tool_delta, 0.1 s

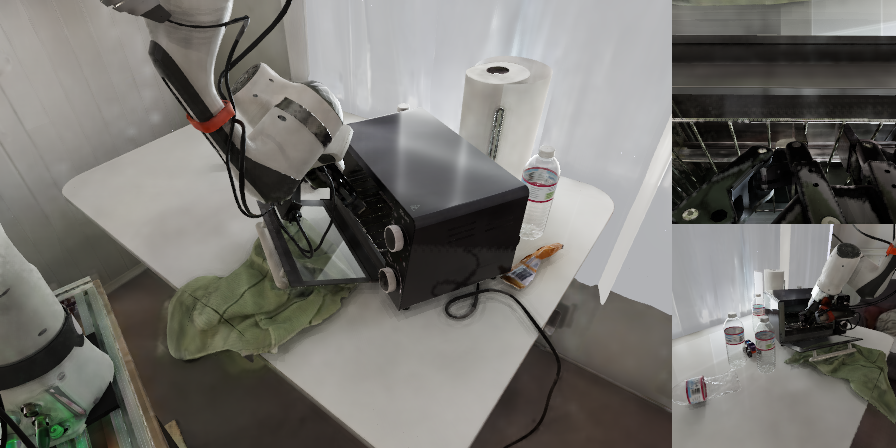R 10 521 702, 47 86 18, -35 -1 94, 27. Camera 608, -5 62 78, 100 7 0

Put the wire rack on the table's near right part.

R544499472501501501473
